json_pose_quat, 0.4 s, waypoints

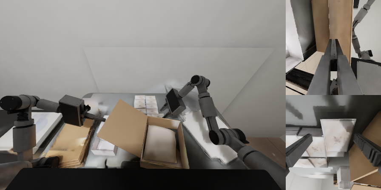R 578 -134 52, 0 45 -89, -100 -6 -3, 65. L 424 198 191, -7 -94 -33, 0 -33 94, 0. Base. Head 0 40. Camera 140 1 590, 76 0 -64, 1 -100 0
{"right": {"position": [0.578, -0.134, 0.052], "rotation": [0.171, -0.710, 0.665, 0.157], "gripper": 0.065}, "left": {"position": [0.424, 0.198, 0.191], "rotation": [0.578, 0.815, -0.019, -0.030], "gripper": 0.000}, "base": [0.000, 0.000, 0.000], "head": [-0.001, 0.697]}

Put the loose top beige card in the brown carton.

{"right": {"position": [0.570, -0.139, 0.037], "rotation": [0.160, -0.712, 0.663, 0.170]}, "left": {"position": [0.424, 0.198, 0.190]}, "head": [0.000, 0.696]}
